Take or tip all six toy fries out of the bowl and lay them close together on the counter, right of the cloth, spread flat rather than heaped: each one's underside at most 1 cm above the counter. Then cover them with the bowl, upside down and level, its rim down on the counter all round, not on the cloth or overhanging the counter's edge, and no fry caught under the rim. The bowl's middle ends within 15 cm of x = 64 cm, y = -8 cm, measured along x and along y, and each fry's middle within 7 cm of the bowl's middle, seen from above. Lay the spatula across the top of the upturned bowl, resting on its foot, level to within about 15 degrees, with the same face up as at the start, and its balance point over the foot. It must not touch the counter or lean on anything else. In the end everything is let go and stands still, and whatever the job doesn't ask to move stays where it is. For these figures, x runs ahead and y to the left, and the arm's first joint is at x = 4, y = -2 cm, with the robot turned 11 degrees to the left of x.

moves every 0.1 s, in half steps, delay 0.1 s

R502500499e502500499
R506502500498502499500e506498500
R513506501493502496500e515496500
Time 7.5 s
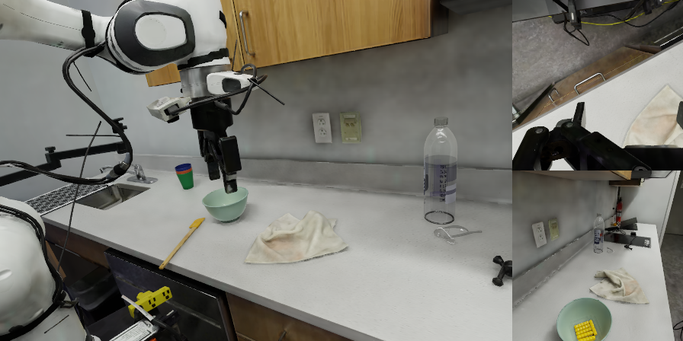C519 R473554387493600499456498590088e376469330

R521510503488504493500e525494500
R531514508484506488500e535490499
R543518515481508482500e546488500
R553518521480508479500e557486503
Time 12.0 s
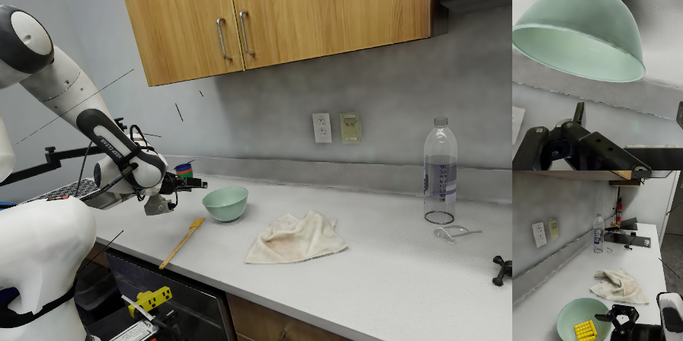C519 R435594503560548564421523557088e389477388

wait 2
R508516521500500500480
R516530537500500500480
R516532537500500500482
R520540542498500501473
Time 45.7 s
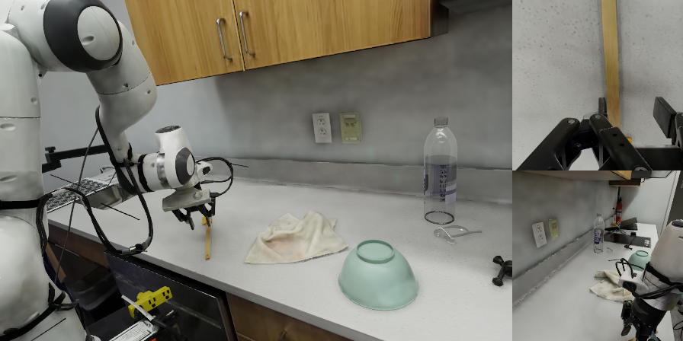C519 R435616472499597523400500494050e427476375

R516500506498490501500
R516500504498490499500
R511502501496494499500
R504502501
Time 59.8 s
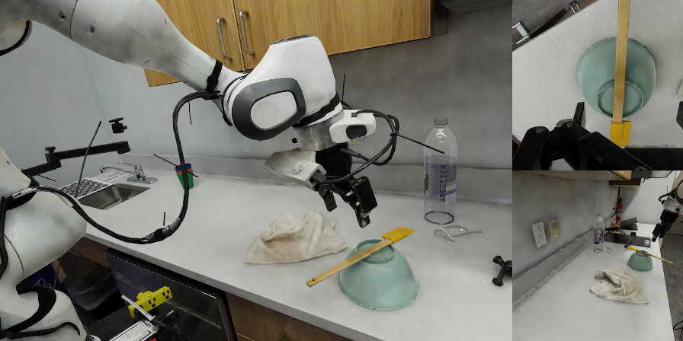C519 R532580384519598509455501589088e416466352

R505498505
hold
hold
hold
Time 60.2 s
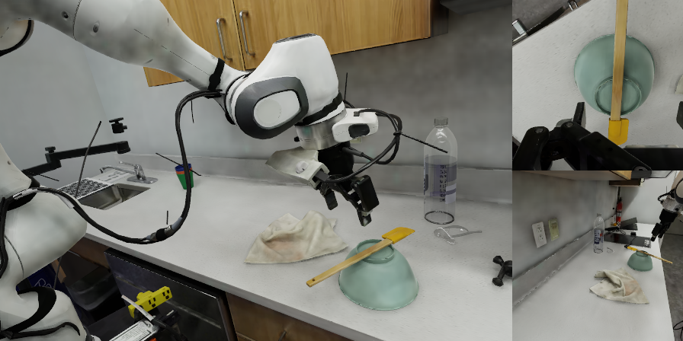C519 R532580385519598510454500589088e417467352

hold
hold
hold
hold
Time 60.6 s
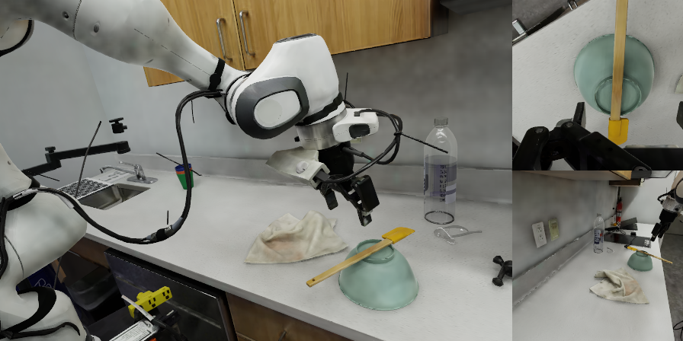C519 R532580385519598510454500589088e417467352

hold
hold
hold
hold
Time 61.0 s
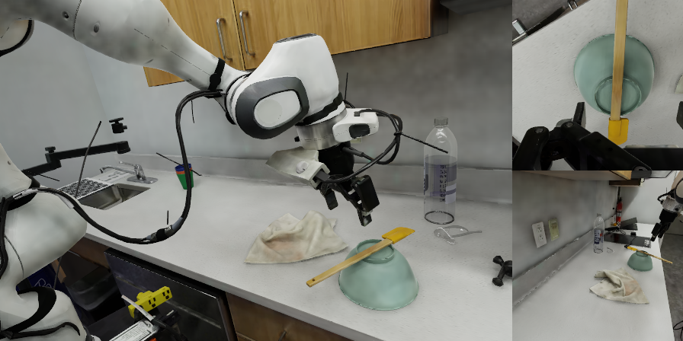C519 R532580385519598510454500589088e417467352

hold
hold
hold
hold
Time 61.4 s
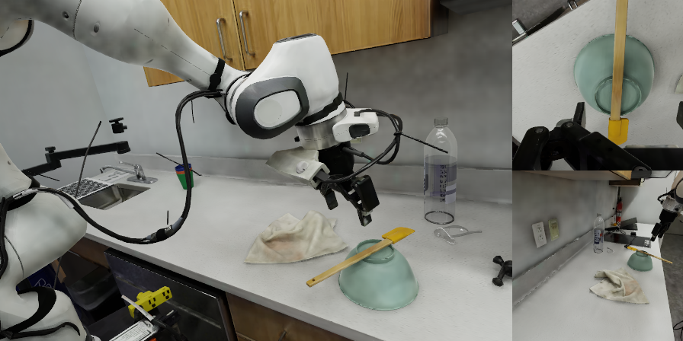C519 R532580385519598510454500589088e417467352

done
